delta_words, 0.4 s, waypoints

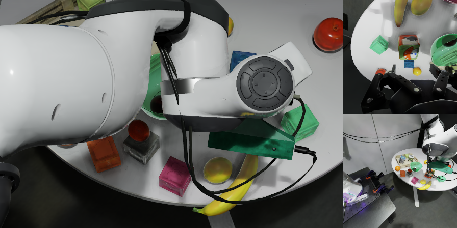R 147 832 476, 9 88 46, -98 0 20, 84. Camera 1003, 0 89 46, 100 0 0

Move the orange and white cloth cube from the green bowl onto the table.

done
